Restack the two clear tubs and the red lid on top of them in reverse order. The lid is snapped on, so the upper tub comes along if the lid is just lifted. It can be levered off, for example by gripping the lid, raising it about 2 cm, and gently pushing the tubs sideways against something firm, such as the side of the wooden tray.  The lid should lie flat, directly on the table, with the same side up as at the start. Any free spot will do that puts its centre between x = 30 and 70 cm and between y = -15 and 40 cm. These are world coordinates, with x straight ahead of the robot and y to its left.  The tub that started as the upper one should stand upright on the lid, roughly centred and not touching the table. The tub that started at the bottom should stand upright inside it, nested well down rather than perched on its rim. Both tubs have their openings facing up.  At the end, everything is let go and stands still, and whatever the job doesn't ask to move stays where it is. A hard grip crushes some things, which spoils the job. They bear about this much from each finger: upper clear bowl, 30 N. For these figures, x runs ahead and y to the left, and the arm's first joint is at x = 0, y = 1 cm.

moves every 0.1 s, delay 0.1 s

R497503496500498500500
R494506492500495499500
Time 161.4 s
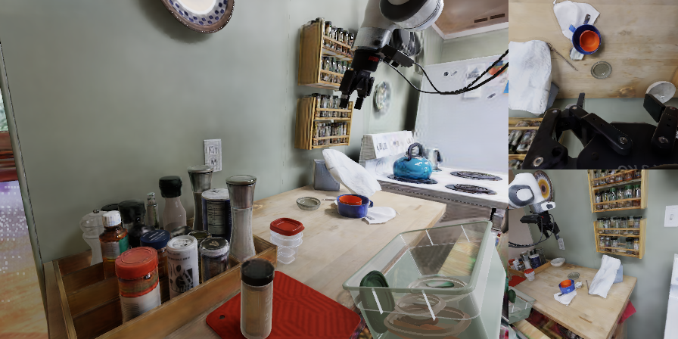C511 R573490445482597518425498434089e666419345

R486513484500488498500
R480518478500482497500
R474522473501478497500
R471525471501477497500
R475521477501481498500
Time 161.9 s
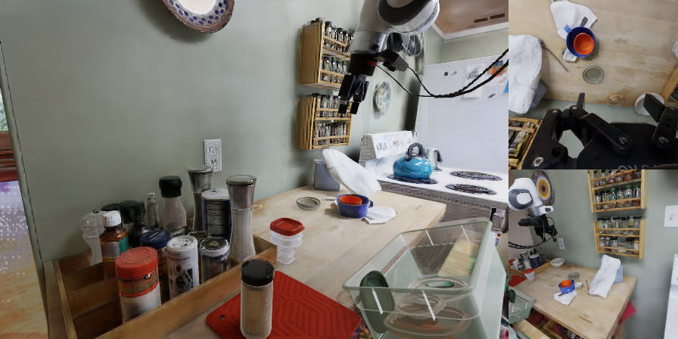C511 R568495438483598515436501423089e666419347

R475521476500480498500
R474522475500479498500
R476519478500482499500
R474521476500481499500
R472522474500479499500
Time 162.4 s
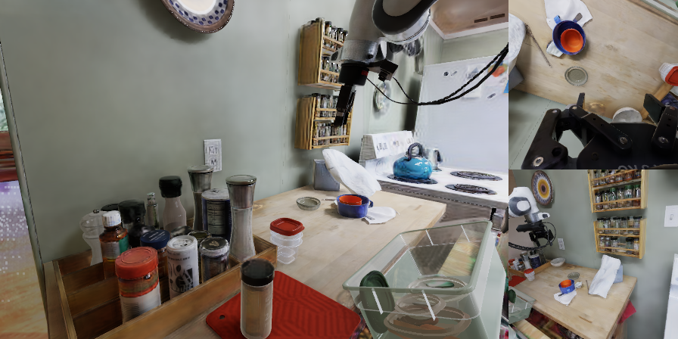C511 R560504428485598511456504410089e665417351

R475519477500482499500
R474520475499481499500
R472522474499479499500
R475519477499482499500
R473521476499481499500
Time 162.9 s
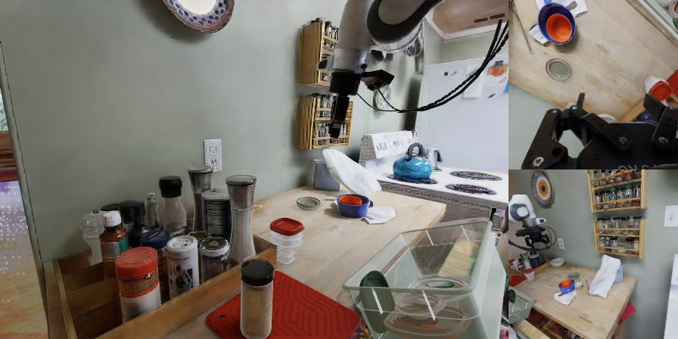C511 R552511419487599508478505403089e661416356

R471522474499480499500
R474518477499482499500
R471519475499481499500
R469519474499479498500
R471516478499482499500
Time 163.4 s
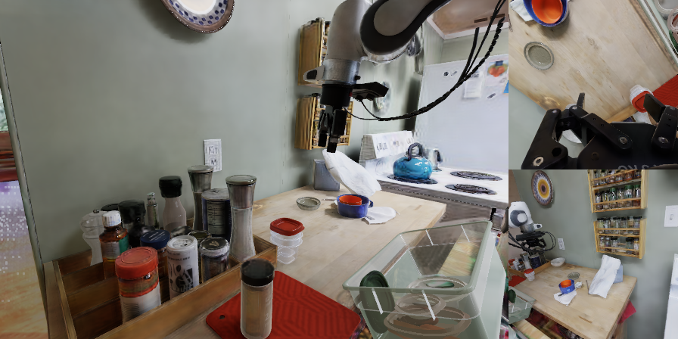C511 R545519410489599505500505400089e654415360

R469518476499481499500
R468520475499480498500
R471517478499482499500
R469519476499481498500
R467520475499479498500
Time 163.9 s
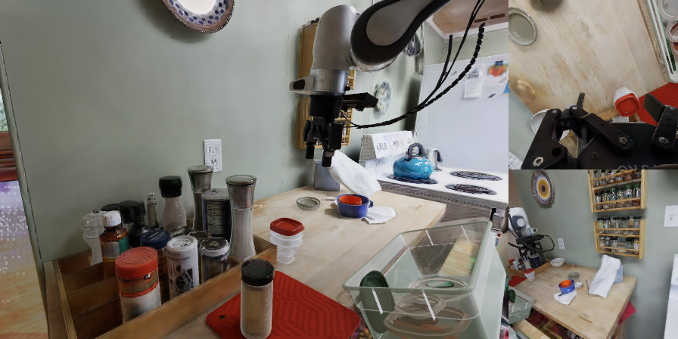C511 R537527400492600502523504403089e646414364

R470517479500482499500
R469520478500481498500
R468522477500479498500
R472519482500482498500
R471523481501481498500
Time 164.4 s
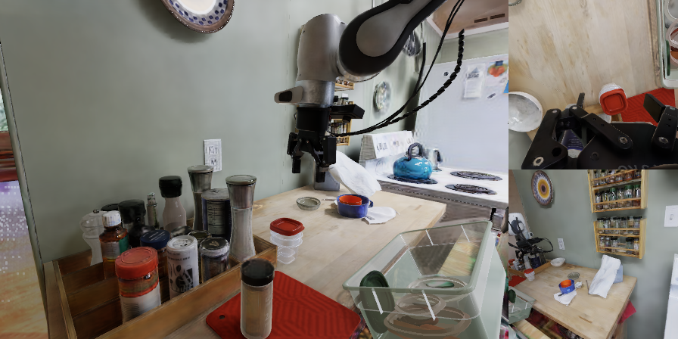C511 R529534390496600500544502410089e635415367

R471525483501480498500
R473524484501481498500
R475523486501484499500
R478520490501486499500
R481517493501488500500
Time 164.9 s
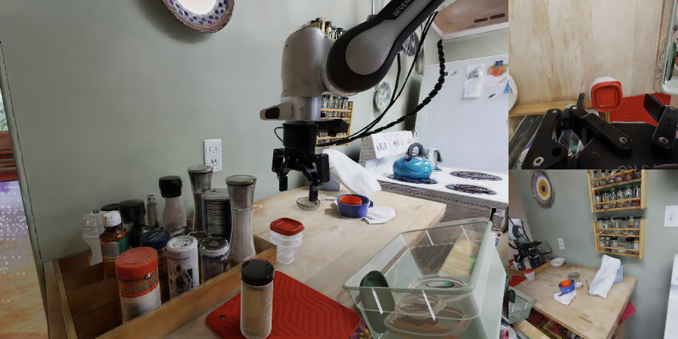C511 R522543383500600499561500421089e625418370

R483513494500490500500
R485510496500492500500
R487506498501494501500
R488505498501495501500
R489505498501496501500
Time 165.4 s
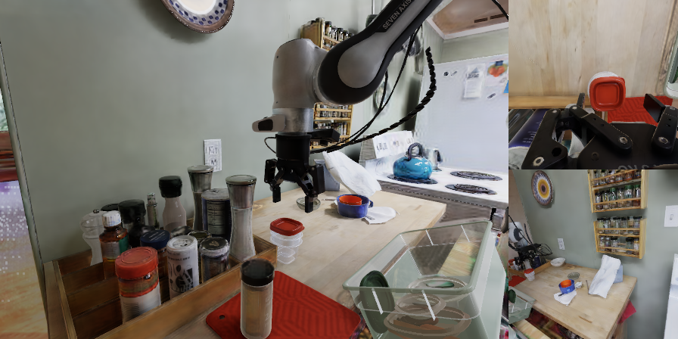C511 R519549380501600499568498427089e619420372

R489506497501496501500
R488507497501496502500
R489506498501497502500
R490503499501497502500
R492501501
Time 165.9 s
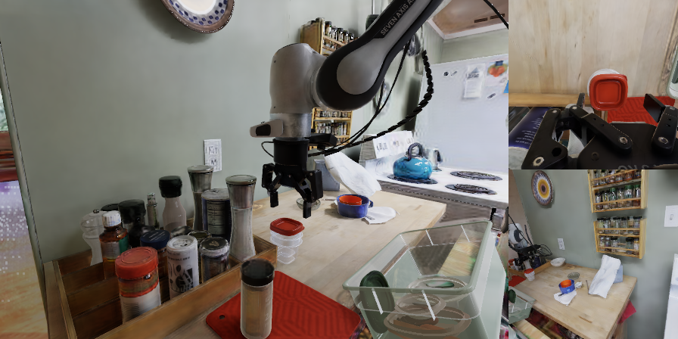C511 R518551379502600499569498428089e616421373

R492499501
R492498501
R493498501
R494499501
R496500501
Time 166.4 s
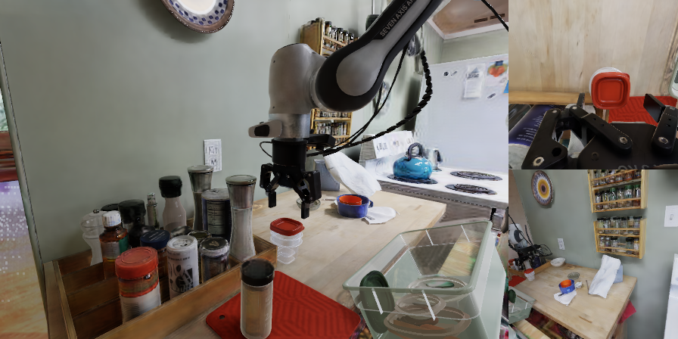C511 R517551379501600500570499429089e616421373

R498501501
hold
hold
hold
hold
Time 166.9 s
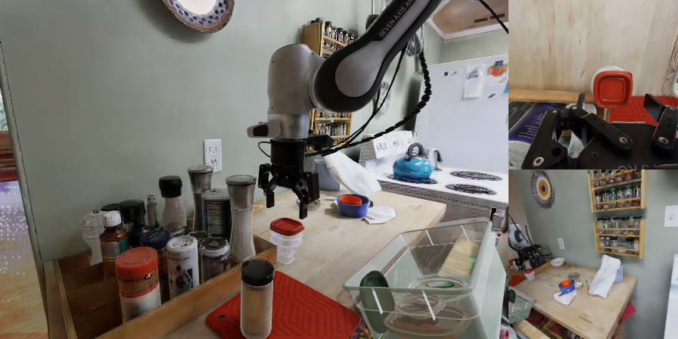C511 R516551379500600500571500430089e615422373

hold
R501506500
R501511500500499500500
R502515499
R502517499
R503515499500499499500
R504513499
R504511499
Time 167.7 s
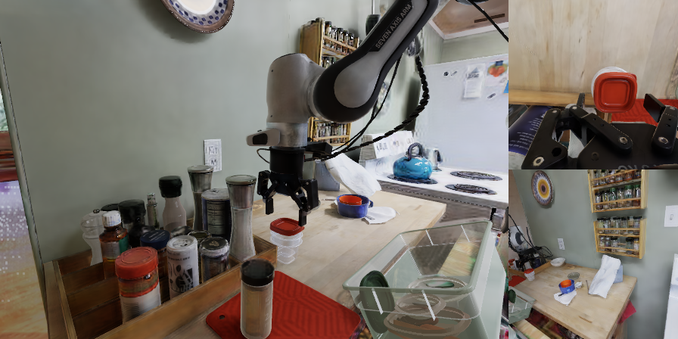C511 R516556379500600500572499431089e612423374

R503511499
R503510499
R503507500
R503504500
R503502500
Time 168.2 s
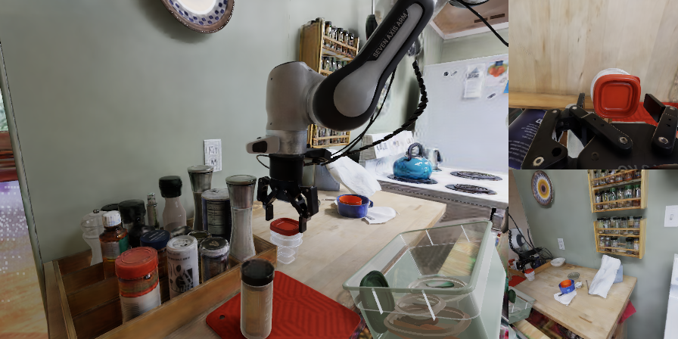C511 R516559379501600499573499431089e610424375

R503501500
R503500500
R504500500
R504500500
R503500500
R502499500
R502498500
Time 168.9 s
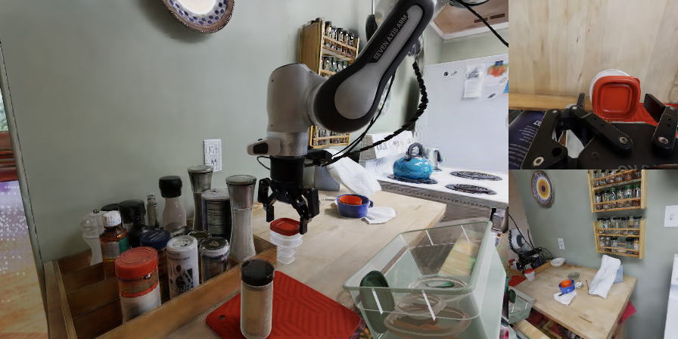C511 R516560379501600499573499431089e610424375

R501498500
R501498501
R501498501
R501498501
hold
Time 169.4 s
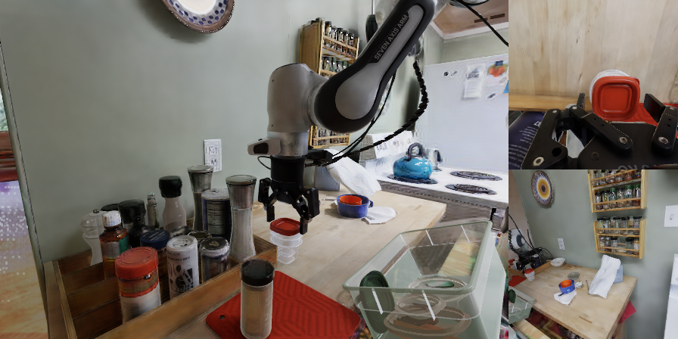C511 R516560379501600500572499431089e610424375

hold
hold
hold
hold
R500500500500499500462
R500500500500499500462
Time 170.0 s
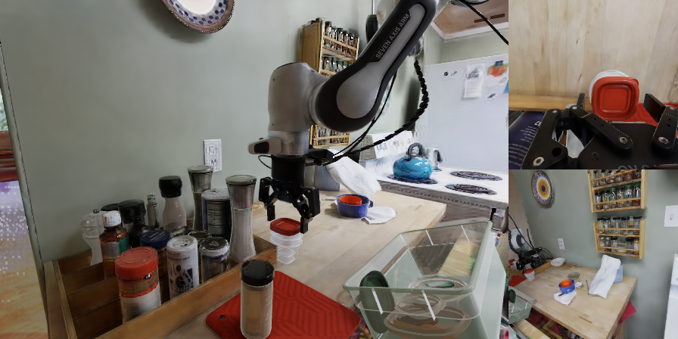C511 R516559379501600500572500431087e611424374

R500500500500499500466
R500500499500499500477
R500500499499499500482
R500500499499499500482
R500500500499500500482
R500500500
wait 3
R500498500
R499495500
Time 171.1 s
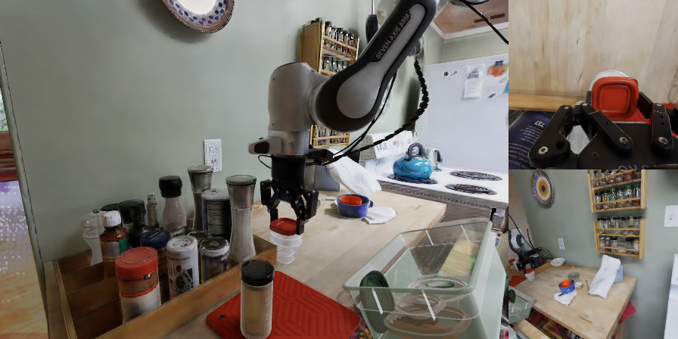C511 R516559379501600500572500431069e611424374

R496494503
R493492507
R490491510
R487490511
R488488506
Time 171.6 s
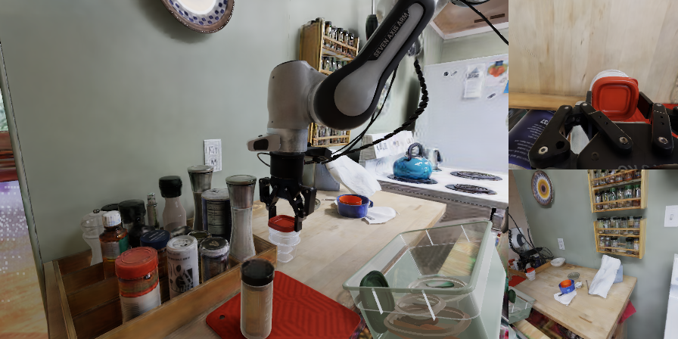C511 R515558381499600500573501431069e611424375

R490486501
R490489496
R491493493
R492495491
R492498490
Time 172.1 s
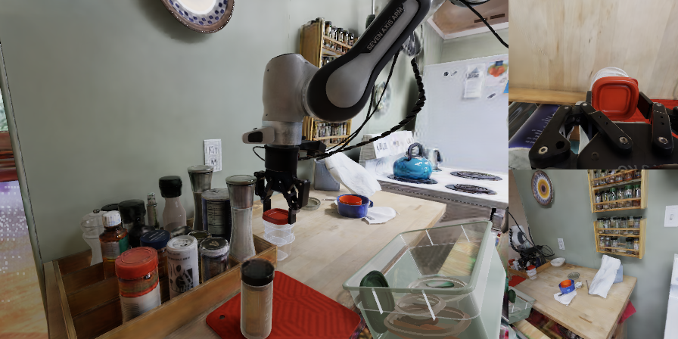C511 R512554382499600500573501431069e611424375

R491499489
R490500489
R490500490
R491501491
R491502492
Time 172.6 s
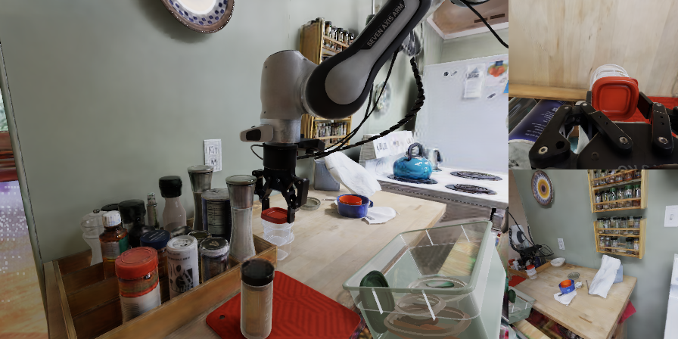C511 R511553381499600500573501432069e611424375

R492503492
R493503492
R493503493
R494503495
R496503497
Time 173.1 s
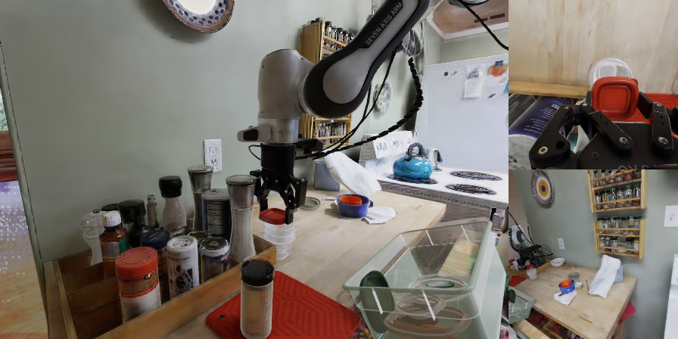C511 R510553379500600500573500432069e610424375

R498502499
hold
hold
R502498501
R502498501
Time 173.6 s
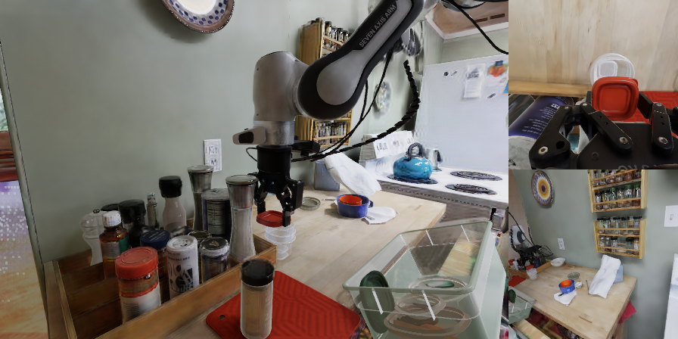C511 R509554379501600499572499431069e609425375

R502498501
R502498501
R502498501
R502498501
R502498501
R511495503
R520493505
R535493509
R546494512
R552495514
R554498514501497502490
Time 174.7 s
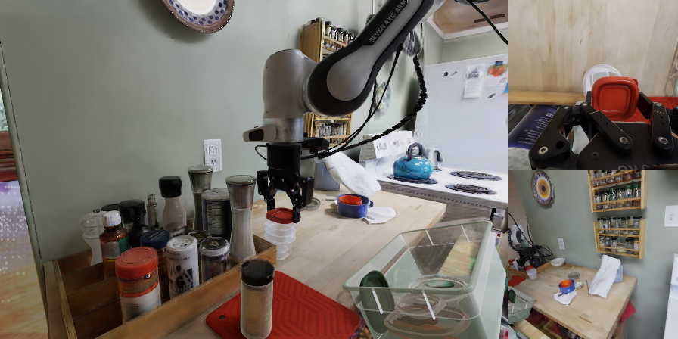C511 R516553380502600499571497430069e614422374

R553501514501497503490
R550503513501497503490
R545513513501498503490
R539522512501498504490
R526534509501498504490
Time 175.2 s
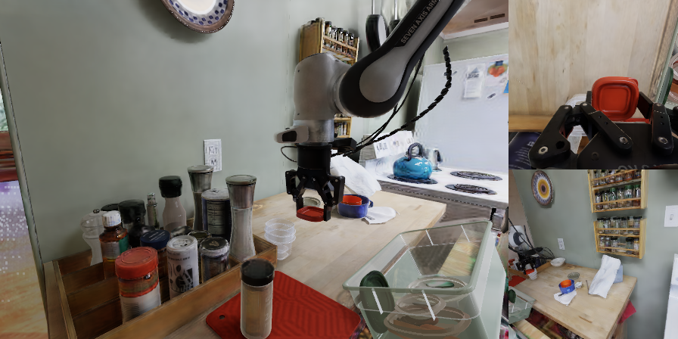C511 R534554384503600499571497430069e624418371

R516539506500497503490
R506539504500497503490
R500534504500497502490
R497531505501497502490
R496527506501497502490
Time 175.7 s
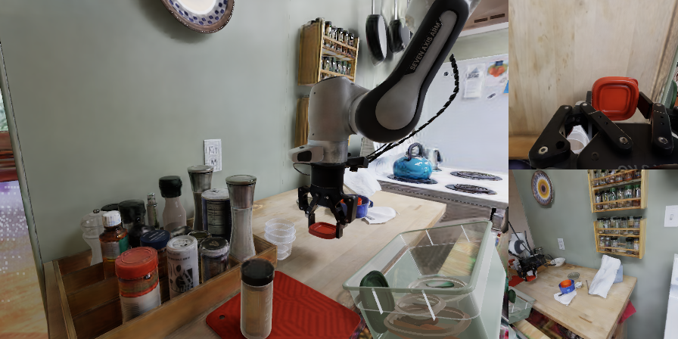C511 R541566385502600498571497429069e622419373

R495524506502497502490
R495520505502497502490
R495517505502498502490
R494515504501498502490
R494514503
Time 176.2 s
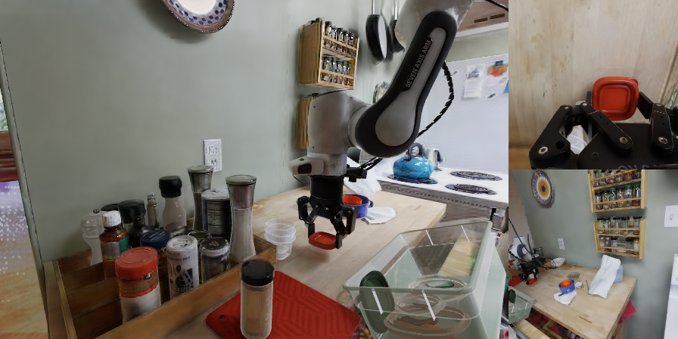C511 R541572386502600499572497430069e617421375

R494514503501499502490
R493513504501499502490
R493513504502499502490
R493510504502498502490
R493508503502498502490
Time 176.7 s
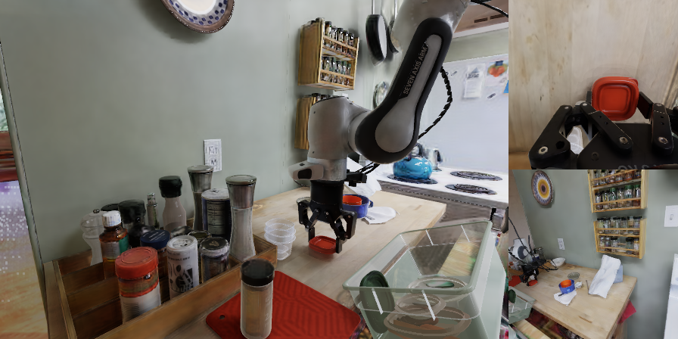C511 R541575386502600498572497430069e615422376

R492507502501498502490
R492506502501499503490
R492505502501499503490
R493505502
R495505502
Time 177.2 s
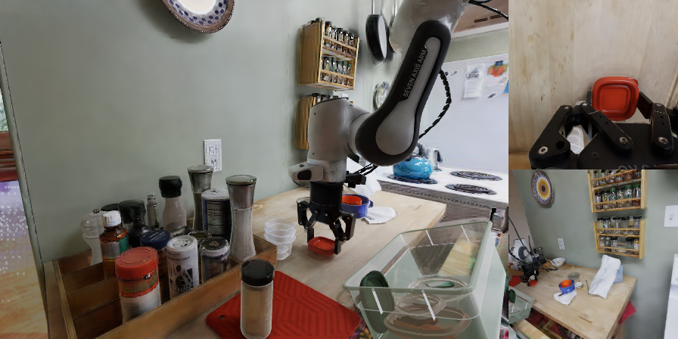C511 R541575386501600499572498431069e614422377

R497504501
R498503501
hold
hold
hold
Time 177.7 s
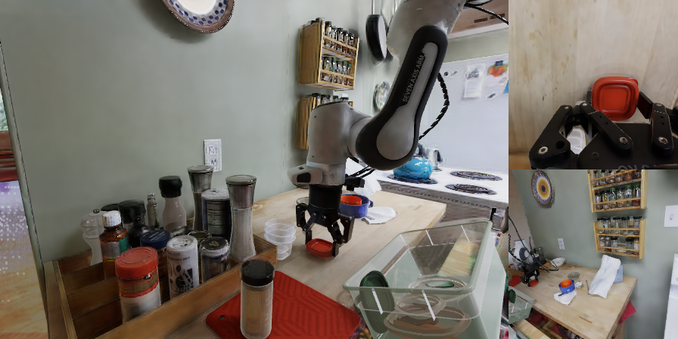C511 R540577386500600499572500431069e612423377

hold
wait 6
R501499500500500499520
R501499500500500499520
R501499500500500499520
R501499500500500499510
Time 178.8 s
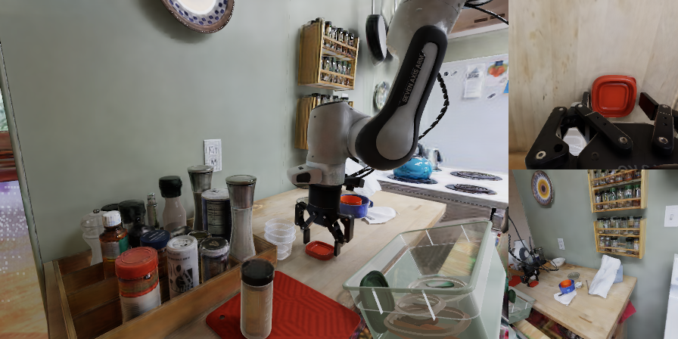C511 R539577386500600499572500431083e612423377

hold
hold
hold
hold
hold
hold
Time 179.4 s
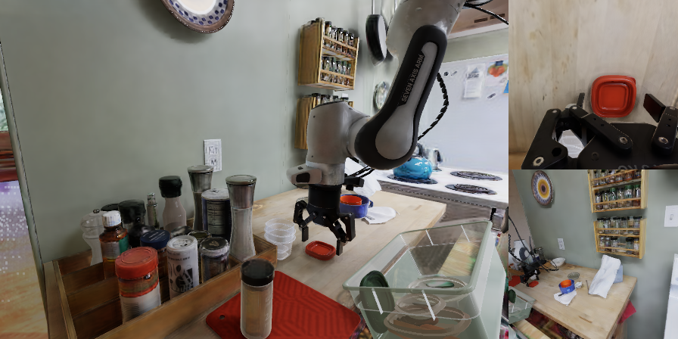C511 R539577386501600499572499431089e612423377

hold
R500489500
R500480500
R500459500
R500441498
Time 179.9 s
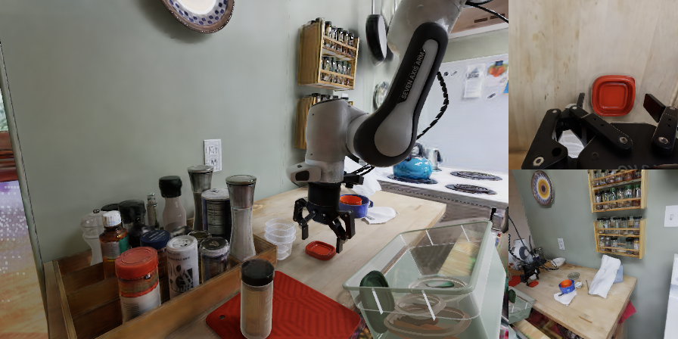C511 R539575387501600500572499431089e615422376

R496435496
R493435496
R481451495499498502500
R470469493498497501500
R473487493498497501500
